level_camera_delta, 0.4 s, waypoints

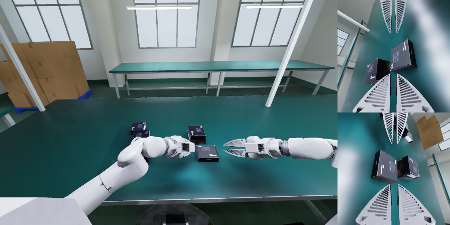R 300 521 529, -54 58 61, 1 -72 69, 17. L 111 521 534, 57 58 58, -2 72 -69, 14. Base. Camera 599, -1 50 87, 100 1 0

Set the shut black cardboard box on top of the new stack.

R493548512499500498501 L510546513500500501501 B500500500
